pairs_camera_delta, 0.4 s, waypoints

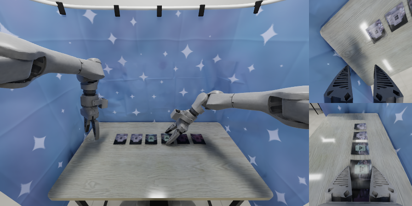R 87 228 757, -56 71 42, 1 -50 87, 84. L -364 179 656, -14 94 31, 82 28 -49, 95. Base. Camera 597, 0 -87 -50

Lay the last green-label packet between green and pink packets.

R: position x=-2 y=+2 z=+0 rotation rx=-0.1 ry=-0.2 rz=+0.1 grip=-1 | L: position x=+0 y=+0 z=+0 rotation rx=+0.0 ry=+0.0 rz=+0.1 grip=+2 | base forward=+0 left=+0 turn_left=+0.0
